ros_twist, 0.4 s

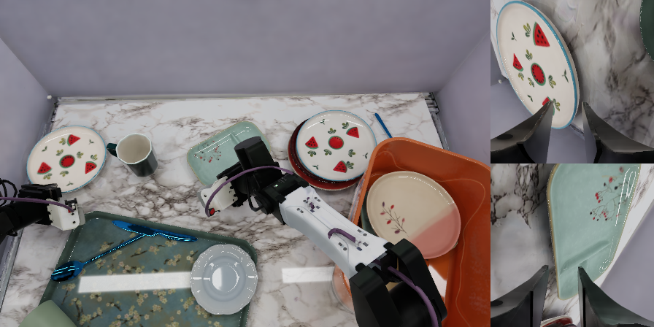R 506 5 51, 45 48 -75, 65 40 65, 31. L 451 454 48, 64 -32 -70, -75 -3 -66, 32. Camera 159 -2 772, 45 -1 -89, -1 -100 0

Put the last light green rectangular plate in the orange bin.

right_twist: {linear: {x: 0.013, y: 0.008, z: -0.018}, angular: {x: 0.00, y: 0.00, z: 0.00}}
right_gripper: {position: 0.031}
left_twist: {linear: {x: 0.000, y: 0.000, z: 0.000}, angular: {x: 0.00, y: 0.00, z: 0.00}}
left_gripper: {position: 0.031}
